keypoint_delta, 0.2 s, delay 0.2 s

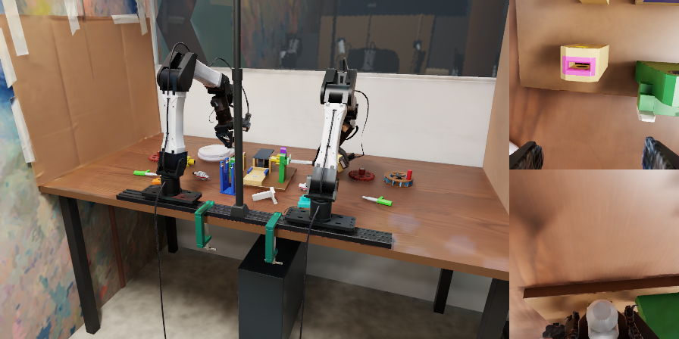R 243 501 1363, -52 84 13, -30 -4 -95, 20. L -93 445 1444, 22 97 8, -25 13 -96, 56. Camera 575, 0 36 93, 100 0 0

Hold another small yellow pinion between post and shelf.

R481501503486494483499495522 L445499501494504530491492519
